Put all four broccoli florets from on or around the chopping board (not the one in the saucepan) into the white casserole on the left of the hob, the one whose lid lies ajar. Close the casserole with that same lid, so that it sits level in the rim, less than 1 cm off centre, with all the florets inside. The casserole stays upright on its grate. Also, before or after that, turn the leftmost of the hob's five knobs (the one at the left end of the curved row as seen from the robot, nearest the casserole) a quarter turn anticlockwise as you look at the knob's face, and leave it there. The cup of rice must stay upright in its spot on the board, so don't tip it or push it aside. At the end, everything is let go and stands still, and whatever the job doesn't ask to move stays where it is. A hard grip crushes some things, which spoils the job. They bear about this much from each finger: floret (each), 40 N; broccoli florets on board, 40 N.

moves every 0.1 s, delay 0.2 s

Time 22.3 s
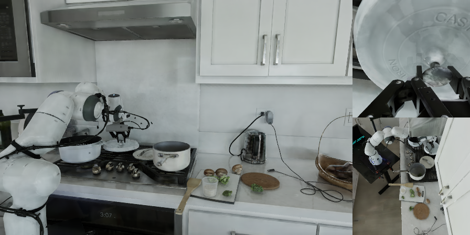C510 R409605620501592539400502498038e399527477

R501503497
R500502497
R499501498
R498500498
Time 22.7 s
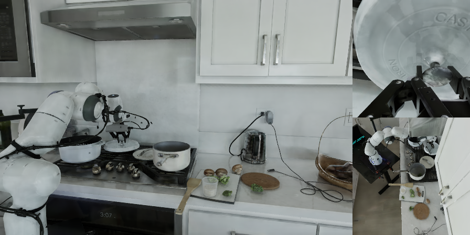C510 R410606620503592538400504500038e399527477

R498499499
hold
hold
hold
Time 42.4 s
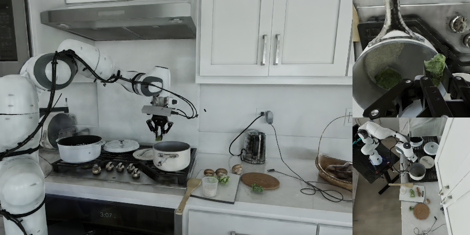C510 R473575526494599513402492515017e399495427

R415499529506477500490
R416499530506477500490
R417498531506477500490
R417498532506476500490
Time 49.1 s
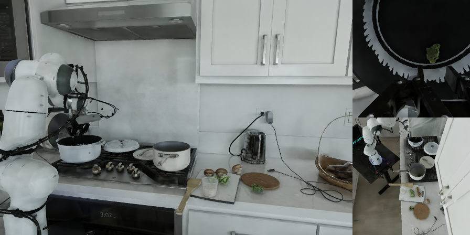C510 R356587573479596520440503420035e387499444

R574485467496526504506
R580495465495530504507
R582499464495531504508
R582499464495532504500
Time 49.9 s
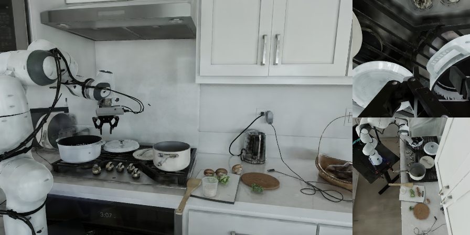C510 R406577556489597524407499462047e385493426

R579498469497532504505
R580499471496532504505
R582499471496532503507
R583499473495532503500
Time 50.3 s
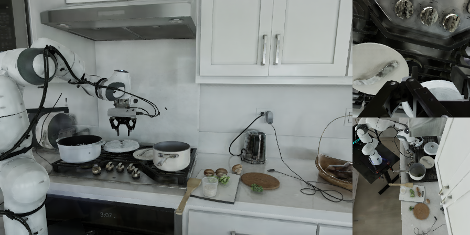C510 R434576546495597525400496496051e386492423

R585499475495532503505
R587500479495532504500
R589501481495532504500
R591502482495532505500
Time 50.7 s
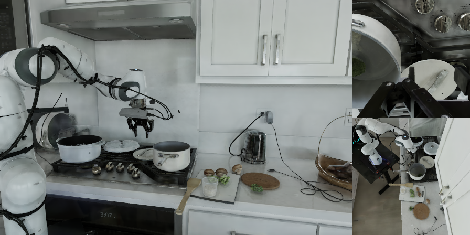C510 R463576533503597523406495534059e391493423

R592503482495531505505
R593503483495531505505
R593506483495532504507
R594509483495533504500
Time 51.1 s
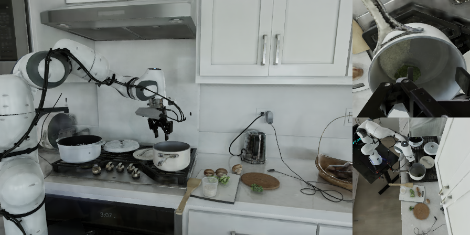C510 R487575525508598519420494560062e399495426

R593517484495533504505
R593523484495533505500
R592533485495533505505
R592540485495533505500
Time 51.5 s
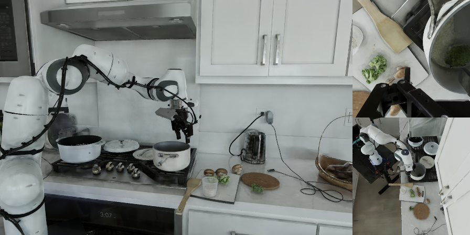C510 R514577516512598514446495584069e413500432

R585547488495532504500
R579550490495530504500
R566546494495525503500
R556541497496521502500
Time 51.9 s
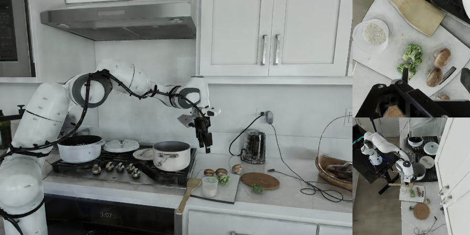C510 R539587508512599507477496597073e429511439

R541530501496515502500
R529521503497511502500
R517512505497506502500
R509507506498503502500
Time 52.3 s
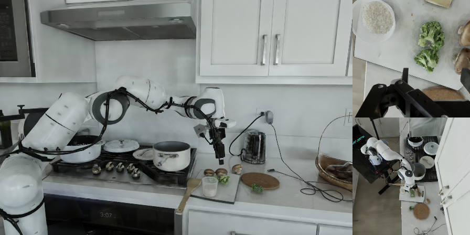C510 R556599504512599502499498600073e441526445

R503505506
R501505505
R499506504
R498507504
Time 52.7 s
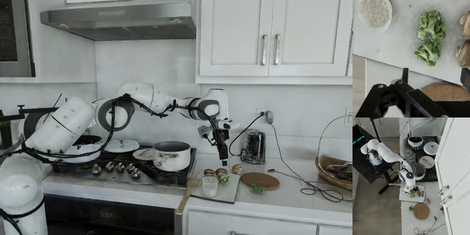C510 R558599504512599501502498600073e444531446

R500505505
R502502505
R502498505
R501496503
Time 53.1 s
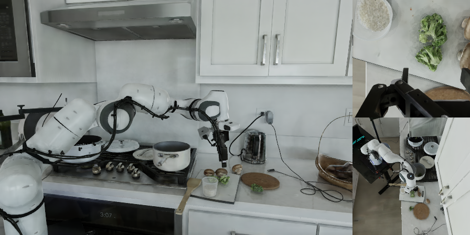C510 R558601505509600500502500600073e445533447

R500496501
R500497499
R499499498
R499500498
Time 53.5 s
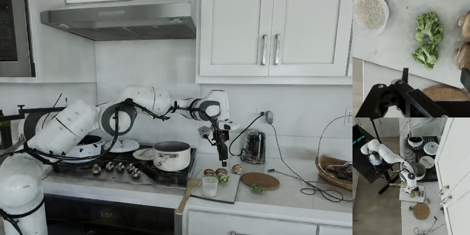C510 R558601506510600500502500600073e446535448

R499500498
R499500498
R499500498
R498501498
R498501499
R498501499
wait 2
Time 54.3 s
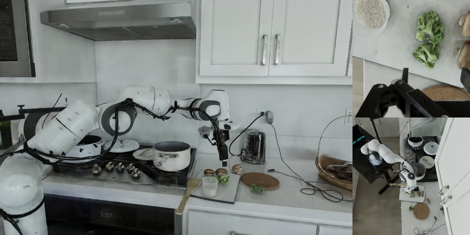C510 R558601506510600500502500600073e446535448

hold
R499498500
R499498500
R500498500
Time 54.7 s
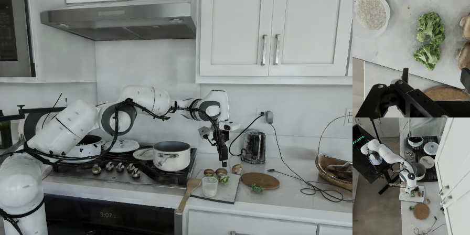C510 R558601505510600500502500600073e446534448

hold
hold
hold
hold
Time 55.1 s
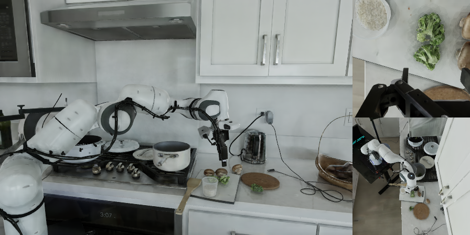C510 R558601505510600500502500600073e445534447

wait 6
R501506501500500499500
R502512501
R504524501500500497500
R505534501500500496500
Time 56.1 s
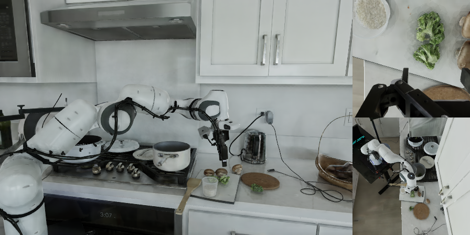C510 R558601506510599500502500600073e445534447

R505541500
R503543498
R503541498
R504539498
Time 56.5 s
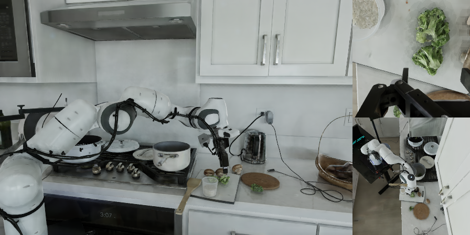C510 R560612506514599500501500600073e445534448

R505532499
R505525500
R505515501
R505507501
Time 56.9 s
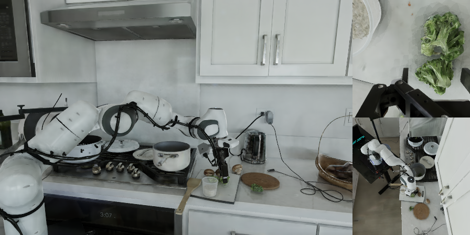C510 R560622505514599500501500600073e446536448

R505502501
R504500501
R504500501500502500460
R504501501500502500460
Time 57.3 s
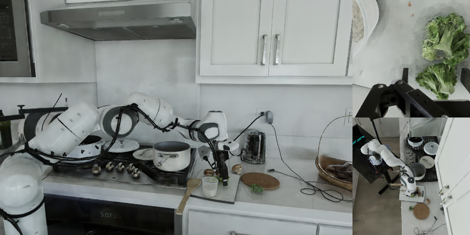C510 R560624505514599500501500600073e447537449

R504501501500502500460
R504501501500501500460
R504501501500501500460
R504501501500501500460
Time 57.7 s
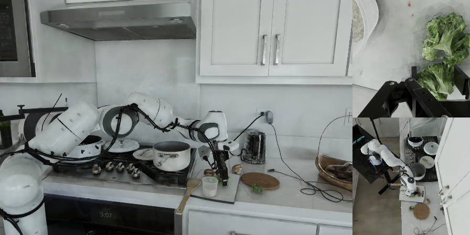C510 R560624505514599500502500600045e447537449

R503501501500501500460
R502501501500500500460
hold
hold
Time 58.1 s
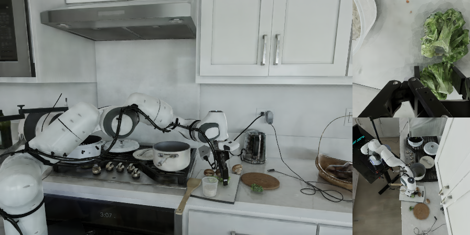C510 R561624506515599500502500600045e447538449

hold
hold
hold
hold
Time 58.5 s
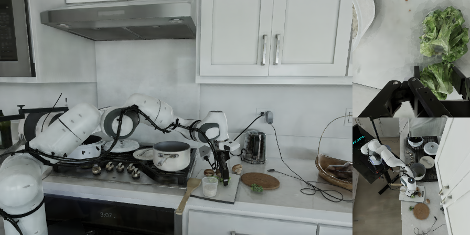C510 R561624506514599500502500600045e447538449

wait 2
R498493499
R497485499
R494465500
R491446500
R479427504500493500490
R469416508500486499490
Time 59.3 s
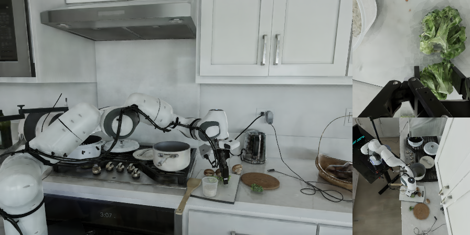C510 R561619506514599500503500600045e446536448

R456414513500478499490
R446418514500472499490
R432431516499469500490
R421442517499469500490
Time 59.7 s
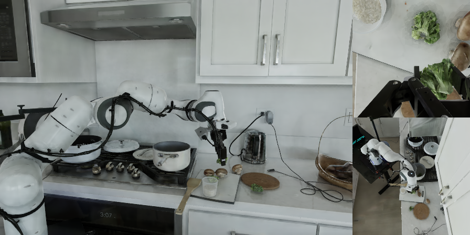C510 R556597509516599502490500600045e441528447

R410458519499465499490
R402469520499461498490
R397482520499460497490
R396490520500461496490
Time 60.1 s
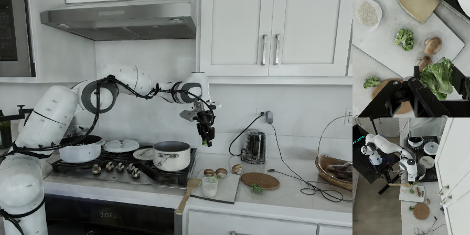C510 R537579518515599507460500592045e429513443

R396498519501462496490
R397502519501464496490
R399503519502465496490
R399503520503465496490
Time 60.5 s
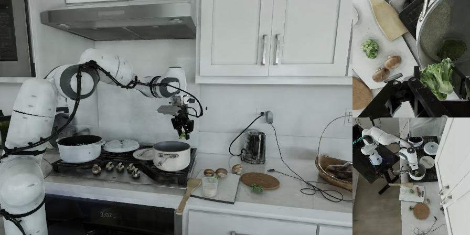C510 R509574527513599510429502570045e414502437

R400502521504466496490
R401501521504466497490
R403500521504466497490
R404500521504466497490
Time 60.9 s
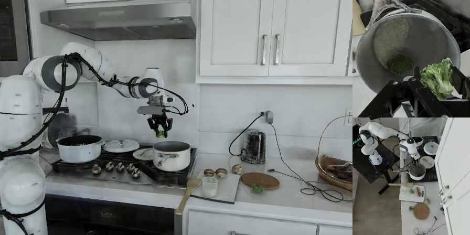C510 R476575537510598514408504538045e400496431

R406500522504466497490
R407501523504467497490
R408501524504467497490
R408501525504467497490
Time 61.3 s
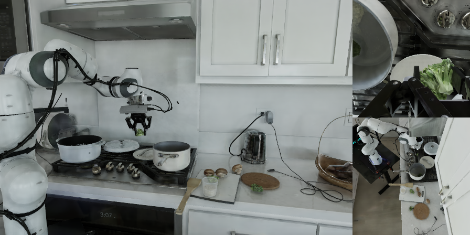C510 R451575545507598517401505509045e392494428

R409501525504466498490
R410501526504466498490
R411501527504467498490
R411501528504467499490
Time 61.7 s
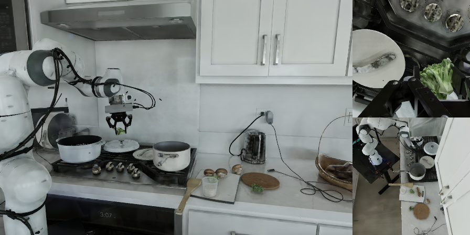C510 R422575553503598518403507475045e387493427

R411501531504467499490
R411500535504466500490
R419505536504467500490
R427510536503468500490
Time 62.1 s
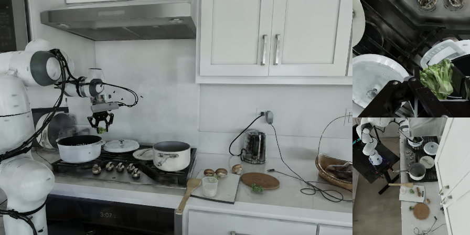C510 R391575561498598519419510442045e384494429

R444520533503474500490
R457527532503480500490
R468541531503487500490
R474551530503492501490
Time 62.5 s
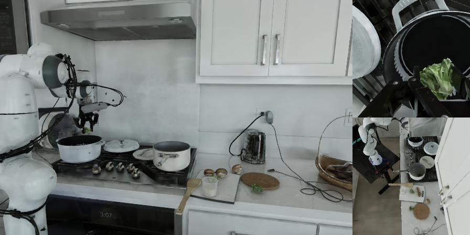C510 R371579568494598519438511423045e385496437

R480561528503495501490
R484566525502498501490
R487563522
R490557519
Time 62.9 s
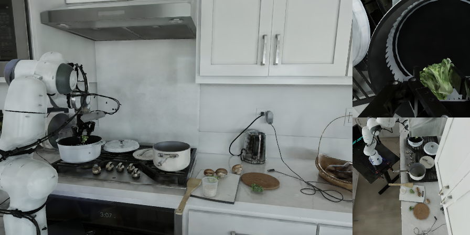C510 R366593573493598518443511418045e388499446

R492541515503501501490
R494527512504501501490
R495512509504501500490
R496502507504501500490
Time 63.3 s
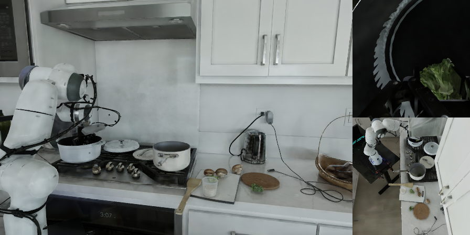C510 R364610577492598517444509418045e391505456

R496497506504501500490
R497496505504501500490
R497497505503501500517
R497498504503501500517
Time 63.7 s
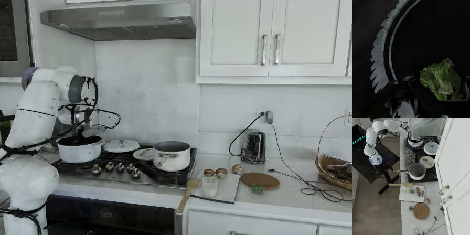C510 R363612578492598518444510418045e392506458

R498498503502500500517
R499499501502500500510
hold
R501501498
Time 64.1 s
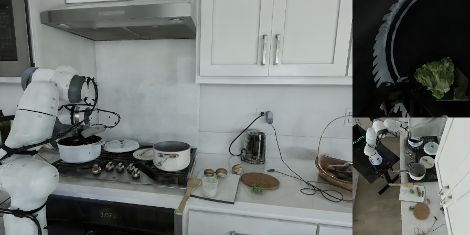C510 R362612580491598520443511419062e391506458

R501501497
R501501496
R500500497
R501499497
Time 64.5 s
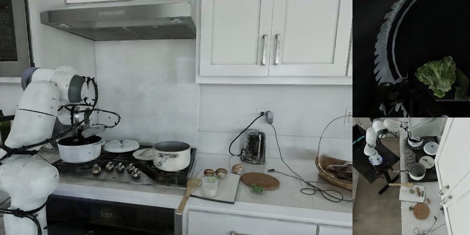C510 R362612580491597520443512419061e391506458

R501499498
R501498498
R501498499
hold
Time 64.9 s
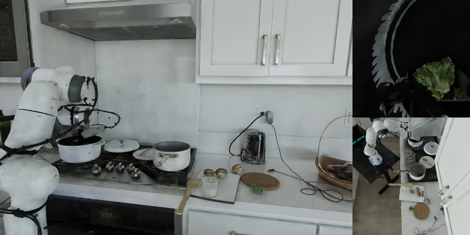C510 R362612579491598520443512419061e391506457

hold
hold
hold
hold
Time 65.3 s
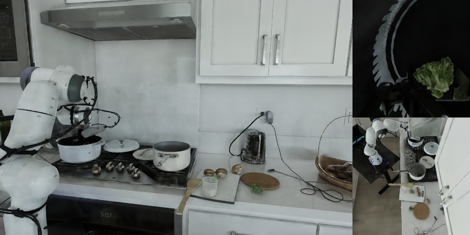C510 R363612579492597521443512419061e391505456

R500494499
R501488497
R502468493
R503451488
R506432481
R508419476
R518423472498499501500
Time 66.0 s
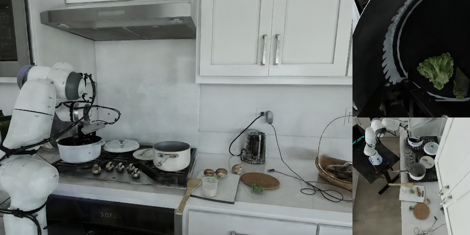C510 R365602578493597522442514420061e390502451

R526432470499501501500
R542453466500505502500
R554471463502509504500
R568488458503511504500
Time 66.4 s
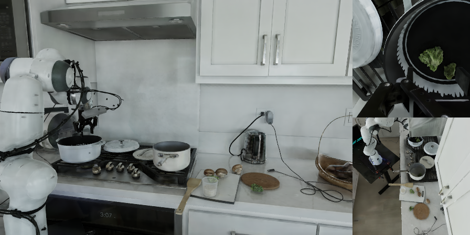C510 R371581573494597523439515422061e386497440

R577497456504513504500
R581500457505514503500
R580500458506514503500
R578500459507514503500
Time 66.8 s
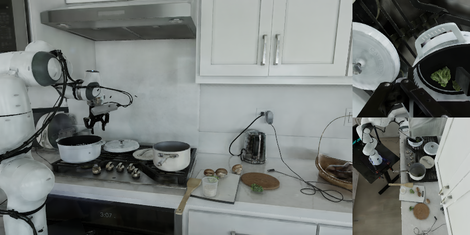C510 R397576561495596527426515434061e383493426

R577499460507513503500
R577499462507513503505
R577499463507513503505
R577499465507514503500
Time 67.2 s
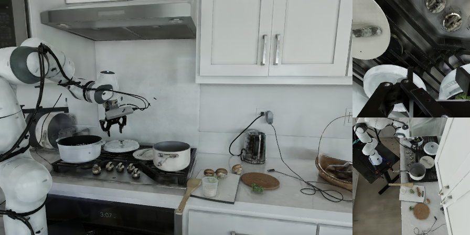C510 R421576549498595532416516448062e381492418

R577499467508514503500
R578499468508513503500
R578499469507513503500
R579499470507513503500
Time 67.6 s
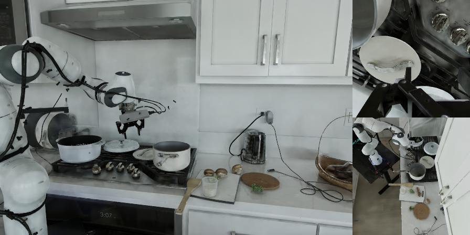C510 R447576537503592538408517465066e381492414

R580500473507513503500
R582501475507513503500
R585502478507513503500
R589501480507513503500
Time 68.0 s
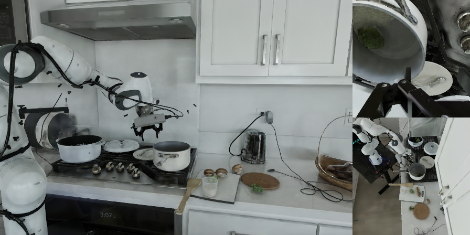C510 R472575523508590543403517484066e384492414

R591501481507513503500
R593501482507513503505
R594502482507512502505
R595505482507512502505
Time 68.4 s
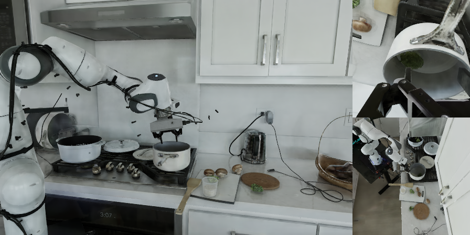C510 R497575511514588546401514503067e392492416

R595508482507513502500
R595515483507513502500
R595520483507513502500
R595528484507513502500
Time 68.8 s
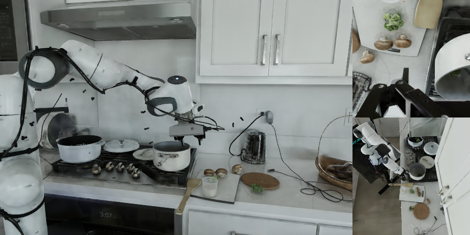C510 R526576498522585549404511524072e406496422

R596534484507513502500
R595541484507513501500
R594545485507513501500
R589546487506512501500
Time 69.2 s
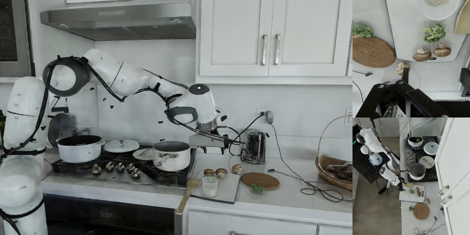C510 R551584488528583549409506541072e421503427

R585545489506512501500
R574539494506510501500
R565533498506509501500
R550523504505506500500
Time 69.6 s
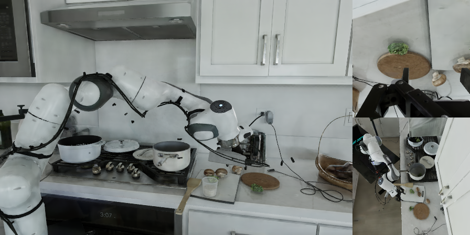C510 R570595480533581548415503553072e435513429

R538516508505504500500
R525509512504501500500
R516505514504500500500
R510503514503499500500
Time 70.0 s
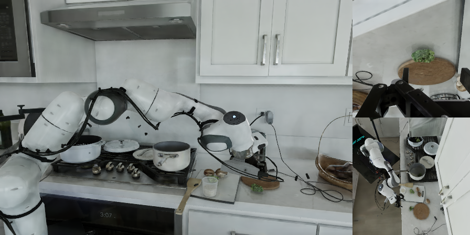C510 R583602476536580547420501560072e445523430

R507503514503499500500
R506504513503498500500
R505505513503498500500
R504506512502498500500
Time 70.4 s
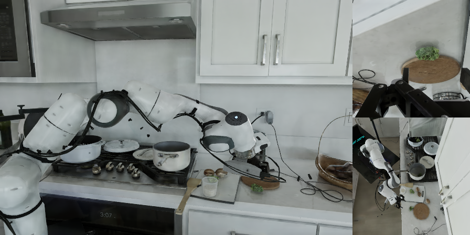C510 R585602476537580547420501561072e446525431

R502504509
R501502505
hold
R499498500
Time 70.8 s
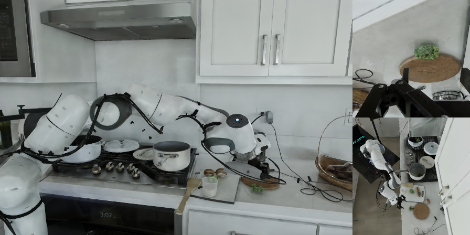C510 R586604479537579549420500560072e448527431

R498498499
R498499498
R498500498
R498500498
